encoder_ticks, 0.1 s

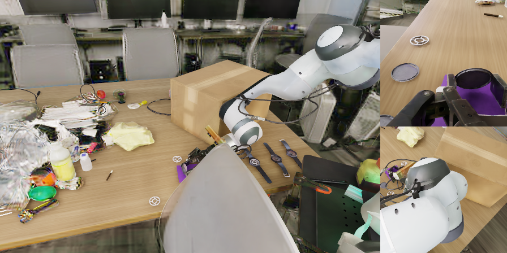R joints -65 82 39 -96 57 144 25, 609 -84 29, 63 69 -35, 74 -68 -1, 41. Camera 309 544 700, 35 -76 -55, -90 -43 3
1312,2981,2488,952,2691,3687,2336,41

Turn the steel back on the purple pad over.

1312,2981,2488,952,2691,3687,2336,7
